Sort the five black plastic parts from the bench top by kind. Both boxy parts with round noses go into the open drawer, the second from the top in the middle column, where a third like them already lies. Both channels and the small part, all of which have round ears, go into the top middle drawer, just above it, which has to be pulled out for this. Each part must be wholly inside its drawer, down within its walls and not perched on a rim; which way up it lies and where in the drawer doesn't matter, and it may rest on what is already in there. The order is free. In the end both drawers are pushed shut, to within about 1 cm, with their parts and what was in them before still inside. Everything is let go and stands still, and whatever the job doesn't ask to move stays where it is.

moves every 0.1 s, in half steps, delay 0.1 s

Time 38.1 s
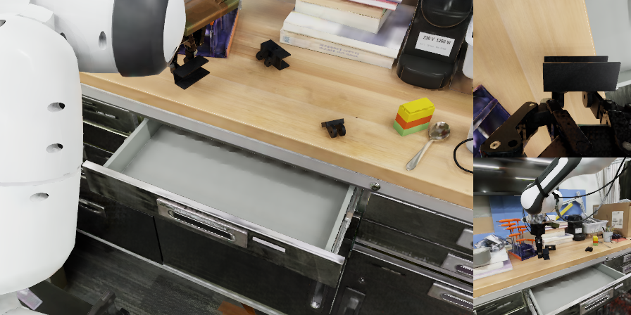C547 R469655465502600503430503429038e458552349

R489482350497572506490
R490496348499574504490
R489504350499576504490
R488540360499570504490
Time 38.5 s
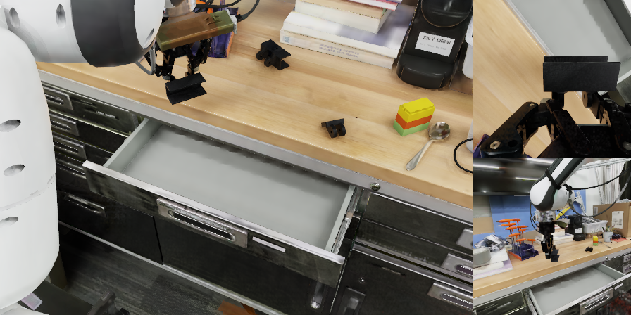C547 R469653448502600500408502461038e455542338

R488572371501564504490
R489616401501548504490
R491646428501534504490
R494660450501522504490
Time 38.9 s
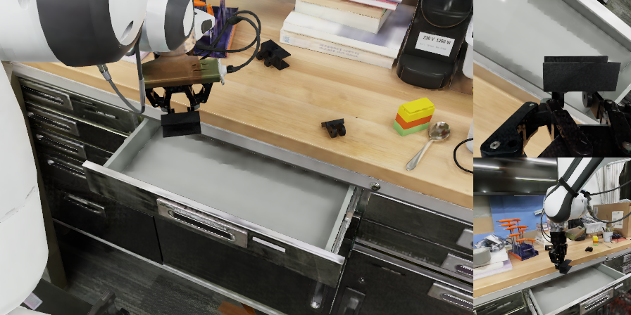C547 R470665433502600500401502490038e454538333

R497668469499516504490
R497646479499512504490
R498620488500510502490
R497590493500506502490
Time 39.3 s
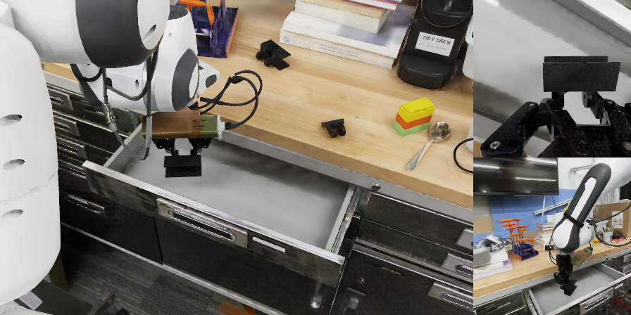C547 R470689428501600500400501498038e457545342

R496568499
R495538503
R497516506
R497502504500502500523
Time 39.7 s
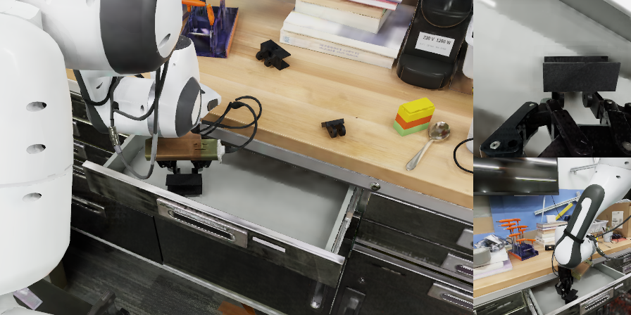C547 R470700427500600500400500499038e458551348

R498496502500502500523
R498496500500502500523
R498498498498502500516
R498498498498502500508
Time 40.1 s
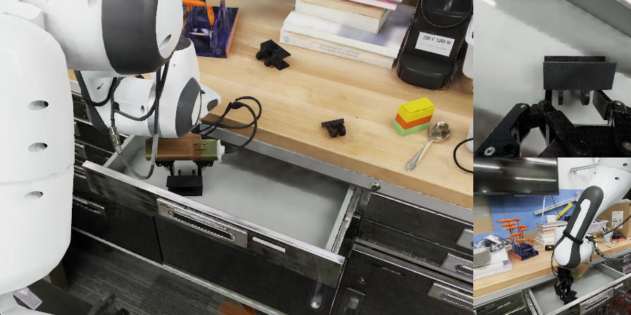C547 R470700428500600501400500500052e458551348

R498498498
R499498496
R499498496
R501498496
